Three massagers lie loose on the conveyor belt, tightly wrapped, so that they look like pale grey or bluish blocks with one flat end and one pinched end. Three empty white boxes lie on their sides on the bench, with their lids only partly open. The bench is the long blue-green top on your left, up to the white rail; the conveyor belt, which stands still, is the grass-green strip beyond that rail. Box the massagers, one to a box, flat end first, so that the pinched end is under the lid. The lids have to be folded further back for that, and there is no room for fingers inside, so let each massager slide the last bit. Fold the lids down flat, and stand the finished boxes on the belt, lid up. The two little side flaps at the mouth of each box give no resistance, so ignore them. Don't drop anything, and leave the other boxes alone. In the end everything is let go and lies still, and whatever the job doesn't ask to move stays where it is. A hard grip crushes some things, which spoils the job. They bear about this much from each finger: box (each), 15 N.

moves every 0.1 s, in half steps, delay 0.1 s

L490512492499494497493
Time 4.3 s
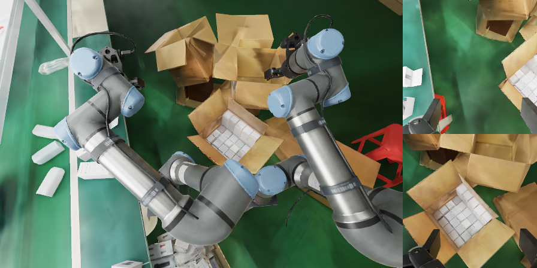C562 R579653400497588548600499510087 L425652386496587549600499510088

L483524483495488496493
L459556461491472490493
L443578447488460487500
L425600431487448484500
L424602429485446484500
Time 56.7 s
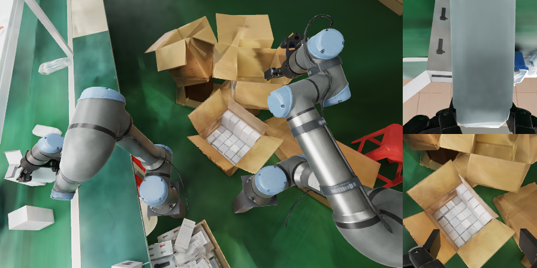C562 R579653400497588548600499510087 L295702310419555479526501403050

L499470446496508511490
L501490479
L501496492
hold
hold
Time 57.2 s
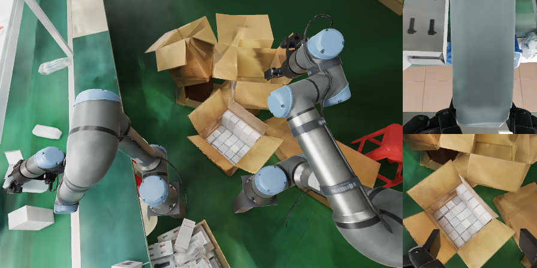C562 R579653400497588548600499510087 L295697301415549482521500402049

hold
L498486506500502504490
L496472509503502510490
L489442524506504524490
L482422532510506531490
L465420542506508534490
L455432545503510531490
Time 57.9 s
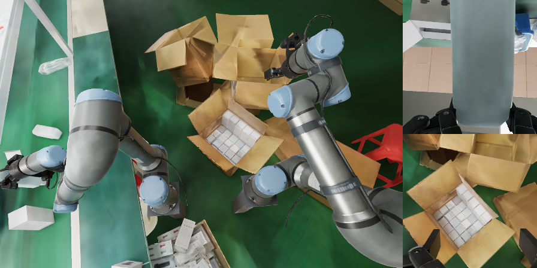C562 R579653400497588548600499510087 L294688304409539485519506402049

L438458551496510528490
L429470552490508526490
L423496550486506520490
L427508545485504516490
L445522533488504508490
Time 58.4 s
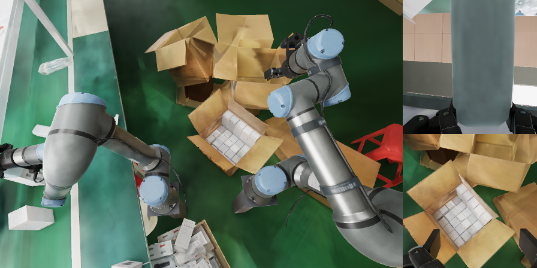C562 R579653400497588548600499510087 L279678316402516491510504401050

L462524522492502505490
L484526509
L492528503
L499542502
L500562500
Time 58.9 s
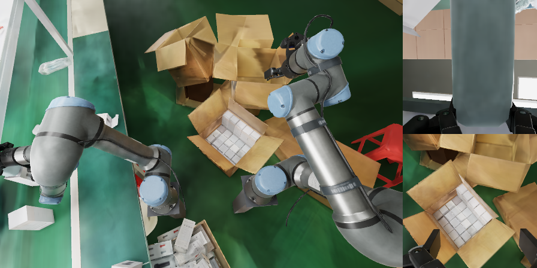C562 R579653400497588548600499510087 L272682320401511491509500400050

L500578500
L500584500
L500588500
L500590500
L500582500
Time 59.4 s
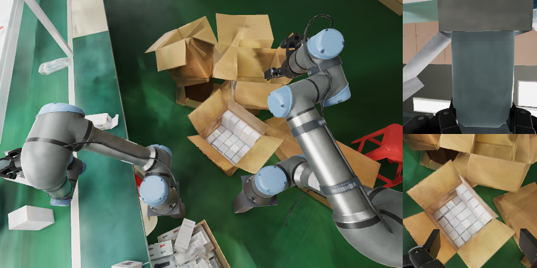C562 R579653400497588548600499510087 L272699320401511491509500400050

L500572500
L500548500
L500534500
L498516499
L498510499
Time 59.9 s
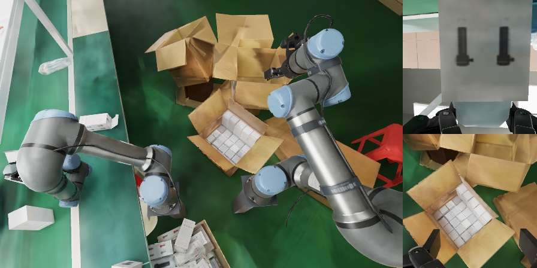C562 R579653400497588548600499510087 L272711320401512491509500400050

hold
hold
hold
hold
hold
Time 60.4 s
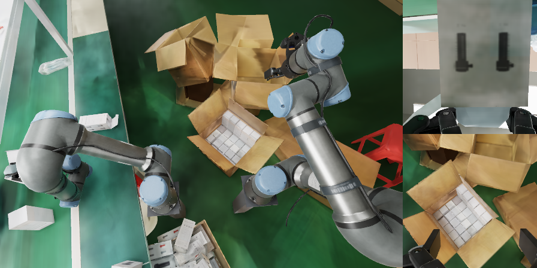C562 R579653400497588548600499510087 L272712320401512491509500400050

hold
L500500500500500500514
L500500500500500500507
L500500500500500500507
hold
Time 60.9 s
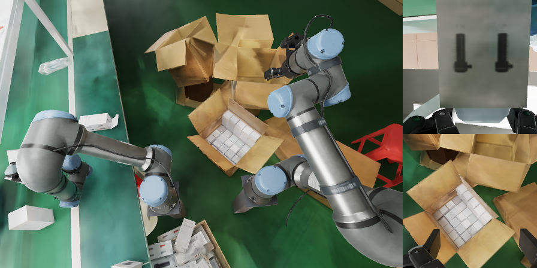C562 R579653400497588548600499510087 L272712320401512491509500400055

hold
hold
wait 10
L511498504495500496500
L523496507491500490500
L555484514478502479500
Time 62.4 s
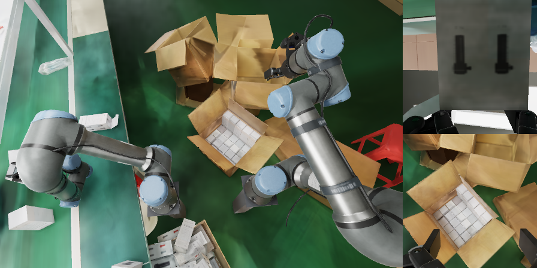C562 R579653400497588548600499510087 L273713320401513491509498400056

L576476520469504469500
L573486538454508470500
L553500552445512475500
L514524570435518484500
L491532574431522489500
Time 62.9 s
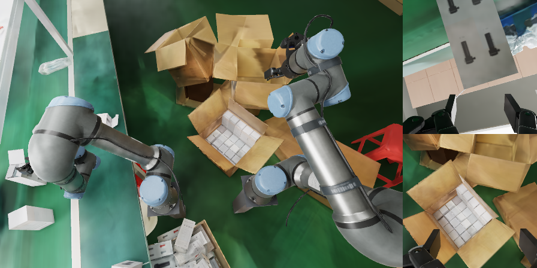C562 R579653400497588548600499510087 L285711326405529489502471404056

L459528553453516495500
L444514524477508498500
L452488497531490503500
L472476489566478508500
L495448473570476507500
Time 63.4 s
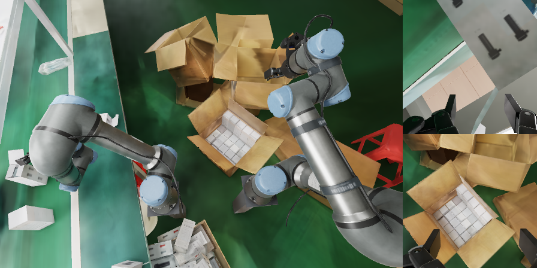C562 R579653400497588548600499510087 L278715335406531489494452413056

L500426460545484506500
L508428433516494502500
L510446418506498502500
L511484404
L511508404
